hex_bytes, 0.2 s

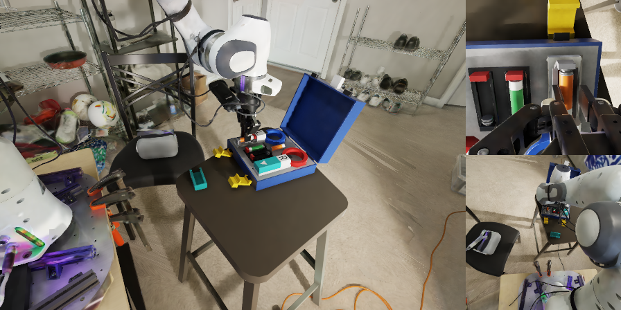R 57 441 635, 0 100 0, -37 0 93, 23. Camera 441, 2 64 77, 100 -3 0

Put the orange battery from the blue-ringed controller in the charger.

800800800800800800BC7
